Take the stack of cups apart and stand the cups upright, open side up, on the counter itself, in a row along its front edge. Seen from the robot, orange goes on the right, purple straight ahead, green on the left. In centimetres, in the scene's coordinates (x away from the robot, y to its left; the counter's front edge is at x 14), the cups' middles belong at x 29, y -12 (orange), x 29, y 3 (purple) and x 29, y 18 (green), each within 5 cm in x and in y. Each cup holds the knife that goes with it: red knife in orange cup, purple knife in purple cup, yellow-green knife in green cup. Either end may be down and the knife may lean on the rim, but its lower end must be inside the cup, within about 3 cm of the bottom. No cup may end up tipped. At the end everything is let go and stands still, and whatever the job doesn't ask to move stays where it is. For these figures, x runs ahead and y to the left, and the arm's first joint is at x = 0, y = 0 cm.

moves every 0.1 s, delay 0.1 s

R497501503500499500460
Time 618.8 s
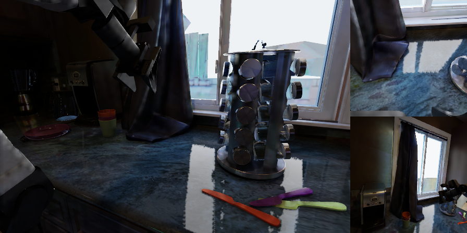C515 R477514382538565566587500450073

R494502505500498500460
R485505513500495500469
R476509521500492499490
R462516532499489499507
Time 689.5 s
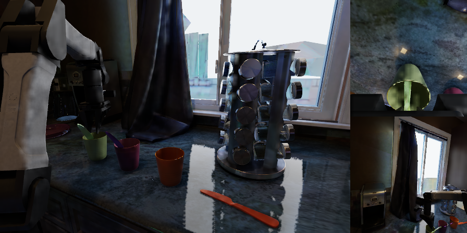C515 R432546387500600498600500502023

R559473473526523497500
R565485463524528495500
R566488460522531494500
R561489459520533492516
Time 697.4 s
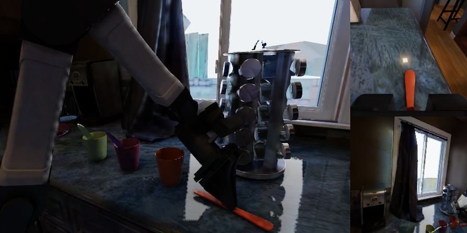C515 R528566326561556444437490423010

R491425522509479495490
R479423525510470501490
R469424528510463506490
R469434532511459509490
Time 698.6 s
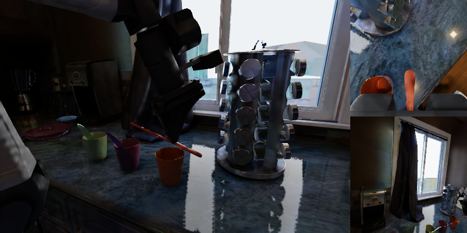C515 R496535336535593507532496405010

R487476529499459510490
R490478529498461507490
R492480526498465504490
R498482523499473500490
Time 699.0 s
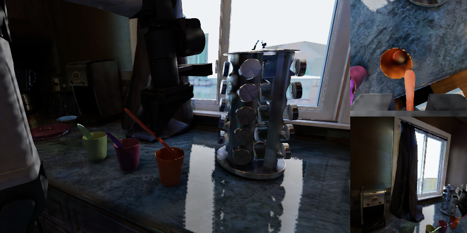C515 R487533339507599508565501424010

R503483520501479497490
R508484517503487494490
R510484515505493492490
R510484513506496492490
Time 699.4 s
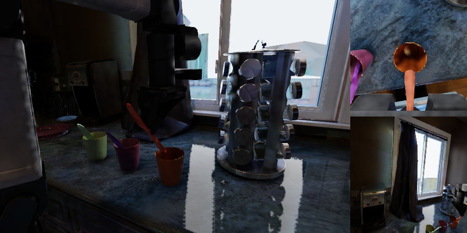C515 R485532342499600504579503439010

R510484513506497492490
R510484513506497492490
R510484514506498492490
R507486511505499493490
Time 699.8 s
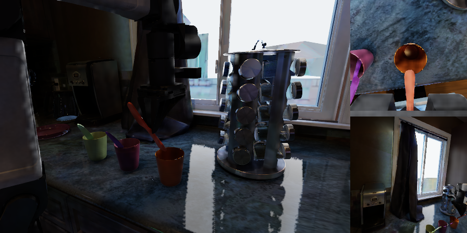C515 R486531342501600506580503440010

R505491507503499495490
R503494504502500497490
R502495502502500497490
R501497501
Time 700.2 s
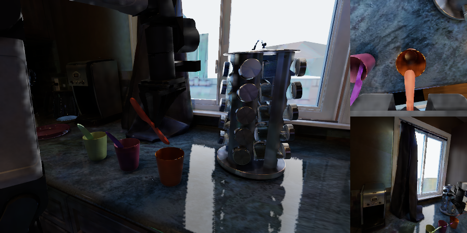C515 R487529345504600508581502441010

R500498500
R499498499
R499498499
hold
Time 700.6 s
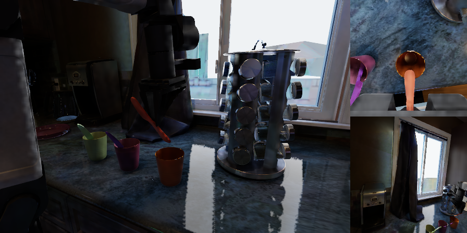C515 R487528345506599510581501441010

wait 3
R501507501497501502490
R503514503495501504490
R506526506491501507490
R509538509487501510490
